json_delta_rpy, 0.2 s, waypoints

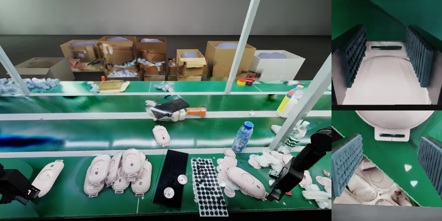R 394 -474 60, 0 0 -100, 71 -70 0, 51. L 355 563 63, -2 1 -100, -2 100 1, 36. Base. Camera 107 0 736, 80 0 -61, 0 -100 1

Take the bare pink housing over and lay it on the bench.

{"right": {"position": {"x": -0.9, "y": -2.1, "z": -16.2}, "rotation": {"roll": 0.3, "pitch": 0.0, "yaw": -0.1}, "grip": 0.63}, "left": {"position": {"x": 0.0, "y": 0.1, "z": -20.2}, "rotation": {"roll": -0.7, "pitch": -0.2, "yaw": -0.6}, "grip": 0.24}}
